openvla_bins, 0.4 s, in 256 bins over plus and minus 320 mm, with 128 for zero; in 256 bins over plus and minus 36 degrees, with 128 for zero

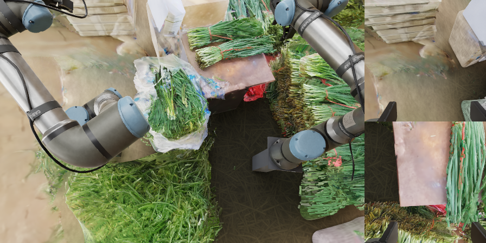R 430 -402 1011, -4 33 94, -24 -92 31, 87. L -459 -421 839, 2 -17 99, 100 8 0, 87. Camera 1099, 1 -32 -95

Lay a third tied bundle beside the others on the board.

189 144 151 130 133 141 254 128 128 128 128 128 128 254
